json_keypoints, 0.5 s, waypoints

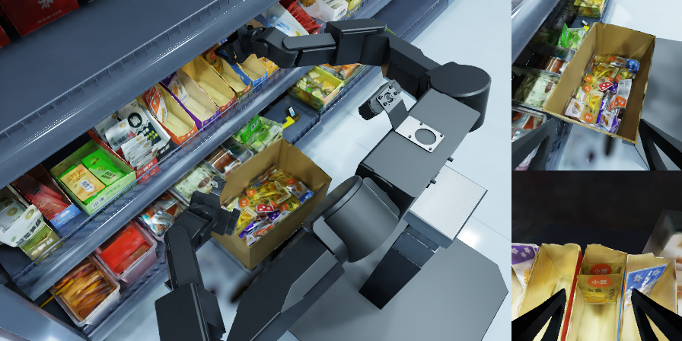R 632 -95 687, 88 17 -45, 18 -98 -1, 66. L 316 239 543, 21 -74 -64, -97 -26 -2, 83. Camera -86 559 1455, 38 -42 -83, -74 -67 0
{"right": {"points": [526.7, -115.1, 740.7, 624.3, -52.7, 687.4, 639.9, -137.6, 686.5]}, "left": {"points": [290.6, 328.1, 619.5, 266.2, 225.7, 542.2, 366.0, 252.6, 544.0]}}

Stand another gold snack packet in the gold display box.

{"right": {"points": [429.0, -119.0, 735.0, 526.1, -44.7, 698.9, 550.8, -127.2, 698.0]}, "left": {"points": [290.8, 328.3, 619.6, 266.0, 225.8, 542.3, 366.6, 252.9, 544.2]}}
